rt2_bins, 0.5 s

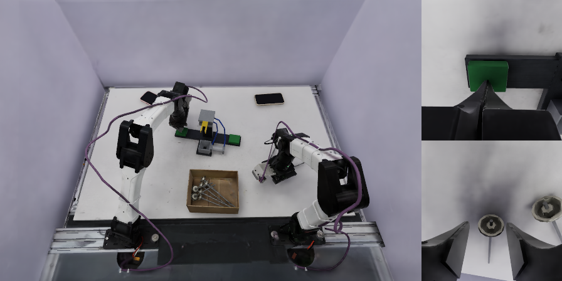R 245 -288 24, -5 5 -100, 91 41 -3, 51. L 467 145 42, 30 -6 -95, -18 -98 0, 0. Camera -158 15 926, 53 -1 -85, -2 -100 0

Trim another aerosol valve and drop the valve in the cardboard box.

0 127 128 127 128 129 128 123 128 128 128 128 128 128 255
